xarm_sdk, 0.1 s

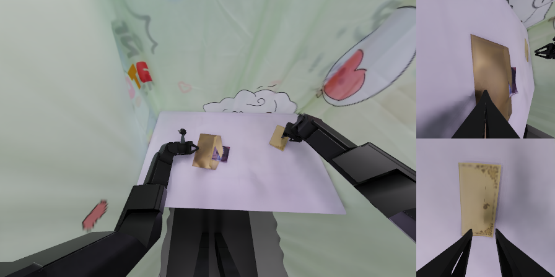R 552 -417 61, 14 -7 -99, -49 -87 -1, 41. L 506 92 20, 31 -73 -61, -22 -68 70, 0. Base. Camera 218 27 629, 50 0 -87, 0 -100 0
right.set_servo_cartesian([552.0, -417.2, 61.4, -179.4, -8.8, -29.5])
right.set_gripper_position(350)
left.set_servo_cartesian([505.6, 92.2, 19.6, 131.2, -21.9, 5.2])
left.set_gripper_position(0)
base.move(0.0, 0.0, 0.0)

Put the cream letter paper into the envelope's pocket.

right.set_servo_cartesian([552.2, -431.9, 60.9, -180.0, -8.9, -30.2])
right.set_gripper_position(348)
left.set_servo_cartesian([504.9, 94.1, 16.7, 131.7, -21.4, 5.4])
base.move(0.1, 0.0, 0.0)
